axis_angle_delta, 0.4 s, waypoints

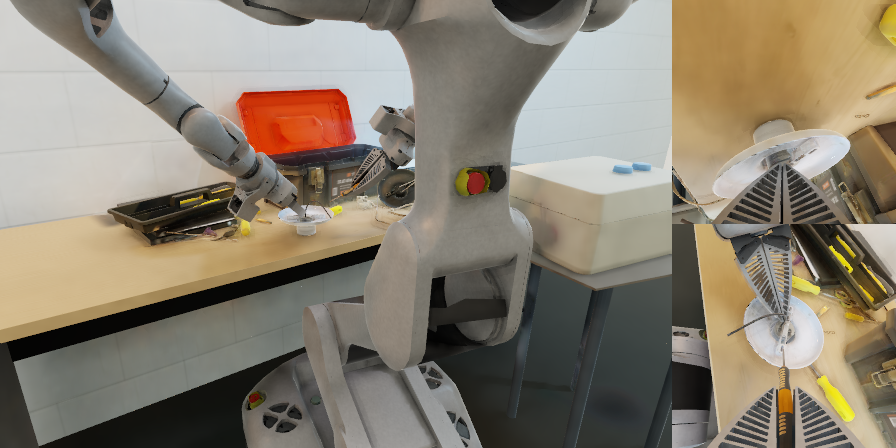R 480 -63 125, 38 51 -77, 91 -8 40, 14. L 509 80 64, 49 -61 -62, 87 39 30, 0. Camera -496 372 406, 88 -34 -34, -36 -93 0

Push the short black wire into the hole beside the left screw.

right rotation: 0.20 -0.98 0.03 0.1; gripper: 0.0
left position: 0.1 -0.1 -0.1; rotation: -0.01 -0.98 -0.20 0.3
